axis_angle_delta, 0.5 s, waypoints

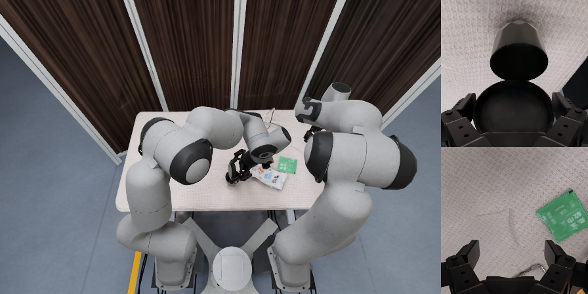R 503 -400 171, 0 0 -100, -63 78 0, 72. L 337 -10 121, -11 60 -79, -98 -18 0, 81. Camera -126 37 1099, 52 2 -85, 1 -100 -1

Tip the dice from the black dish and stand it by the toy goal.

right position: 0.0 0.0 0.0
left position: 3.2 2.6 -0.3; rotation: -0.98 -0.18 0.03 21.4; gripper: 4.1
